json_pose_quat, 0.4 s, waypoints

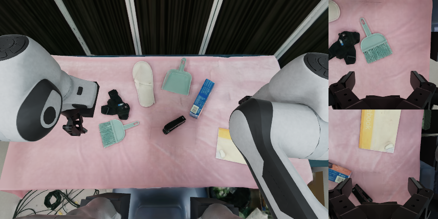R 324 -252 296, -2 3 -100, -100 1 2, 85. L 331 251 303, -1 0 -100, -100 0 1, 85. Camera 147 -9 856, 38 1 -93, 5 -100 1
{"right": {"position": [0.324, -0.252, 0.296], "rotation": [0.002, -0.702, 0.712, 0.018], "gripper": 0.085}, "left": {"position": [0.331, 0.251, 0.303], "rotation": [0.004, 0.707, -0.707, -0.003], "gripper": 0.085}}

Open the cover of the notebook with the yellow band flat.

{"right": {"position": [0.315, -0.271, 0.271], "rotation": [0.035, -0.726, 0.686, 0.033], "gripper": 0.079}, "left": {"position": [0.337, 0.211, 0.290], "rotation": [0.003, 0.656, -0.755, 0.007], "gripper": 0.079}}
